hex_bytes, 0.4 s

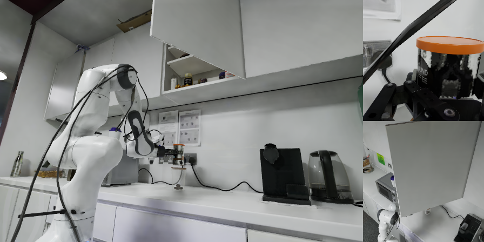R -12 -98 1165, 91 1 42, 42 -1 -91, 73. Camera 130, -1 -26 97, 100 -3 0

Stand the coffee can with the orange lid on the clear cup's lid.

77A7FA7FF800800800A04
